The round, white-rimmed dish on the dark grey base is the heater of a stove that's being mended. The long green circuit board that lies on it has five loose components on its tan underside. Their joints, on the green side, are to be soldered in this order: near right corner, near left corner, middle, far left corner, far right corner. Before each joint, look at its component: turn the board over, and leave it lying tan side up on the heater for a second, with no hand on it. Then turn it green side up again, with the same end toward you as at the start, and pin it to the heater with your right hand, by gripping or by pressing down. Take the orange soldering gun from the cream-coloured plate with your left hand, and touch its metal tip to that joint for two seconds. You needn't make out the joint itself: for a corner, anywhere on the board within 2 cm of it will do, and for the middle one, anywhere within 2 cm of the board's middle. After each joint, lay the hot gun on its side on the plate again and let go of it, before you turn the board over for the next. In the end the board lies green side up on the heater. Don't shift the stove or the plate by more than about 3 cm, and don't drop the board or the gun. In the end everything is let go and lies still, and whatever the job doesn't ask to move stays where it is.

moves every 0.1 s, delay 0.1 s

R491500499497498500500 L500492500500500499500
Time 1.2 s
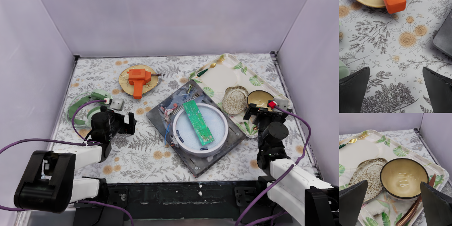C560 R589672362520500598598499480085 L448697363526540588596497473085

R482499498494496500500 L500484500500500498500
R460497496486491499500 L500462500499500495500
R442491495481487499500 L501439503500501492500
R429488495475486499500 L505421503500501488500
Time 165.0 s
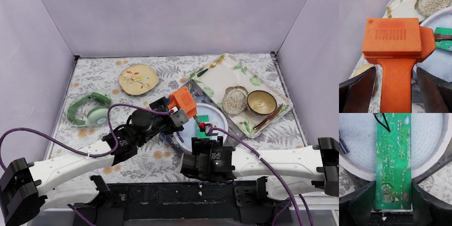C560 R531685319504564577600493501054 L501657348567521571551558436065

L507499498502504499490
L507499497502504499490
L507500497502504499490
L507500497502504499490
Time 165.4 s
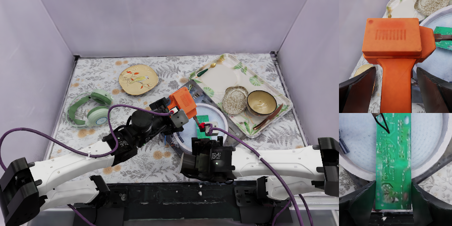C560 R531685319504564577600493501054 L502657348567520571551558436065

L507500497502503499490
L506500498501503499490
L505499499
L504498500
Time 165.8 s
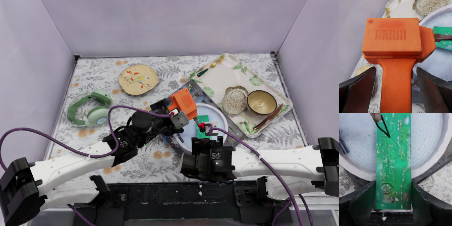C560 R531685319504564577600493501054 L502658347569520570549558435065

L503497502
L502497502
L501496502
L501494502
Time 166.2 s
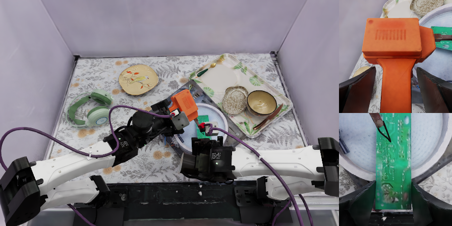C560 R531685319504564577600493501054 L503659347569521569548558434065

L501493502502499498490
L501492502502499498490
L501493502502500498490
L501492502502500498490
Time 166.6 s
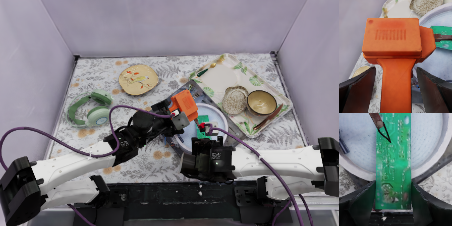C560 R531685319504564577600493501054 L503659347569521569548558434065

L501493502502500498490
L501493502502500497490
L501493502502500497490
L501493501502500497490
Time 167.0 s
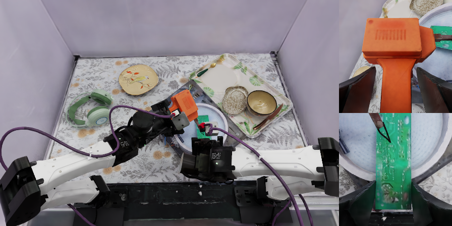C560 R531685319504564577600493501054 L503659347569521569548558434065

L501493501502500497490
L501493501502500497490
L502493501502500497490
L503495503501499498490
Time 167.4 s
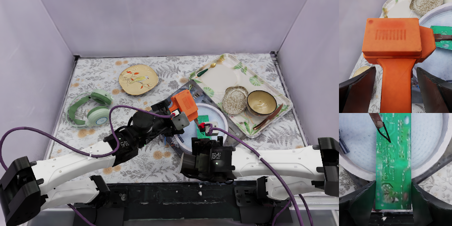C560 R531685319504564577600493501054 L503659347569521569548558434065

L504498504
L506503505500500500490
L507507507499500501490
L506507506
L506504505500500500490
